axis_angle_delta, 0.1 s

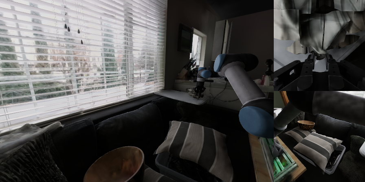R 534 -672 406, 4 -4 -100, -73 -69 0, 21. Camera 237 704 726, 66 -72 -21, -74 -67 -2

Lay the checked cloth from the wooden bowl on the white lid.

position: -0.1 0.1 -0.8; rotation: 0.88 0.48 -0.05 0.2; gripper: 0.0
